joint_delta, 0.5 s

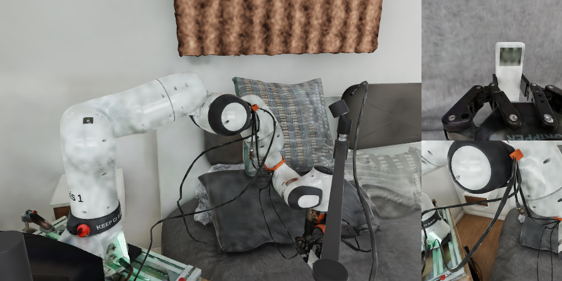R joints -37 72 -7 -75 14 147 -91, 491 -472 81, -1 0 -100, -64 77 1, 42. Camera -457 -546 830, 84 43 -33, 45 -89 0

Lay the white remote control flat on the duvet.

R487620501649495473509460
